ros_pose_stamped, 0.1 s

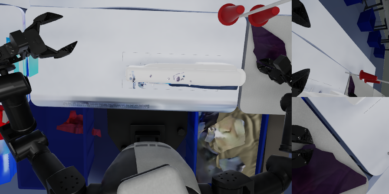R 381 -546 19, 27 27 -92, 73 -68 2, 10. L 518 271 318, 40 -75 -53, -88 -47 0, 91. Camera 446 9 1176, -20 0 -98, 0 -100 0
right_pose: {position: {x: 0.3812, y: -0.5463, z: 0.0190}, orientation: {x: -0.899, y: -0.393, z: -0.183, w: 0.069}}
right_gripper: {position: 0.0104}
left_pose: {position: {x: 0.5182, y: 0.2711, z: 0.3176}, orientation: {x: 0.751, y: -0.450, z: 0.415, w: 0.248}}
left_gripper: {position: 0.0910}

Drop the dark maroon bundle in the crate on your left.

right_pose: {position: {x: 0.3767, y: -0.5463, z: 0.0155}, orientation: {x: -0.900, y: -0.391, z: -0.178, w: 0.072}}
right_gripper: {position: 0.0000}
left_pose: {position: {x: 0.5182, y: 0.2712, z: 0.3175}, orientation: {x: 0.751, y: -0.450, z: 0.415, w: 0.248}}
left_gripper: {position: 0.0918}
